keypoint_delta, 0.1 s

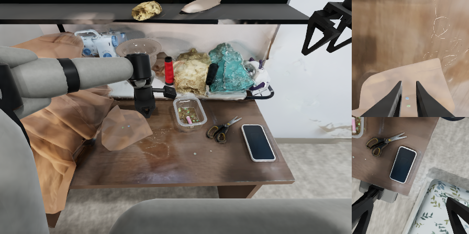R 354 188 416, -15 98 13, 93 9 35, 89. L -104 461 459, 1 100 1, 19 1 -98, 17. Base. Camera 527, 0 72 69, 100 -1 0

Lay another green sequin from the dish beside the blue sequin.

R500500500500500500500500500 L514499502500500493497500501 B500500500
